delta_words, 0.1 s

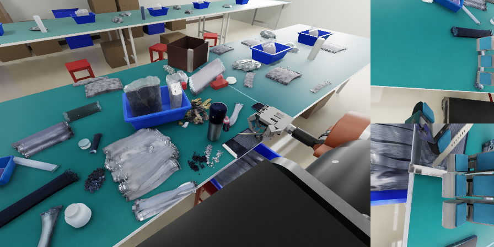R 376 629 583, -1 99 15, 9 15 -98, 0, tips -98 -73 130, -84 -88 118, -50 -87 90, -26 -103 86. L -600 464 -172, -31 94 16, 26 -7 96, 102, tips -103 47 144, -132 167 143, -104 185 141, -73 196 139. Base. Head -32 44. Camera 655, 0 69 72, 100 -1 0

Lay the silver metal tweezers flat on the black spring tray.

R left 15 near 8 tipnear 1 ccw 1t501500500i500500500m500500500r500500500 L right 0 tipaway 0 close 1t500501500i500500500r500500500 B500500500
